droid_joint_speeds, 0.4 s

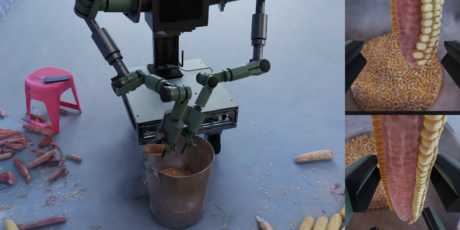R joints 146 -105 -75 -53 -23 120 81, 539 -214 388, -23 -23 -94, -91 -29 30, 46. L joints 50 103 -26 -71 -18 52 -25, 507 -136 349, 30 -57 -77, -88 -48 1, 69. Torso joints 222. Base. Camera 1708 -514 1392, -79 24 -56, 29 96 0

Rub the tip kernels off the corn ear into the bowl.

[0.00, 0.00, 0.00, 0.00, 0.01, 0.00, 0.00, 0.99, -0.05, -0.06, 0.04, 0.02, -0.08, -0.05, -0.01, 0.08, 0.000, 0.000, 0.000, 0.000]
